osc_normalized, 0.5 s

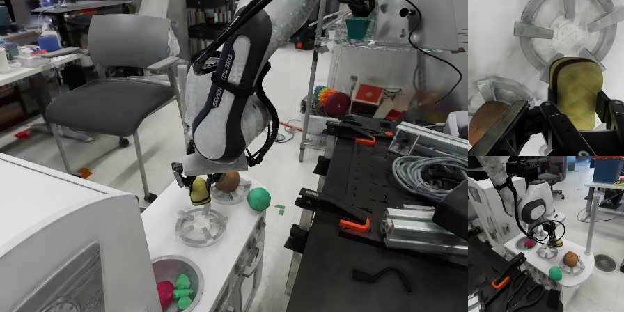R 643 -10 92, 18 -6 -98, 73 68 9, 42. Camera 291 522 598, 36 -76 -54, -90 -43 0

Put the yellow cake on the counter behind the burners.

[0.404, -0.200, -0.242, 0.001, 0.003, 0.249, 0.95]
